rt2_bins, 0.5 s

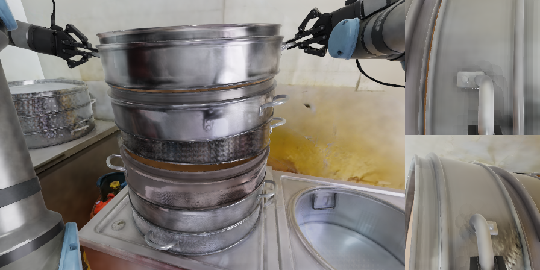R 722 -105 595, 42 84 -34, 12 -43 -90, 12. L 582 493 567, 41 -88 -23, 2 -24 97, 11. Camera 9 -24 581, 88 25 -40, 27 -96 0

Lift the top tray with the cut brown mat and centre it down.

0 128 128 118 128 128 128 255 128 128 118 128 128 128 254
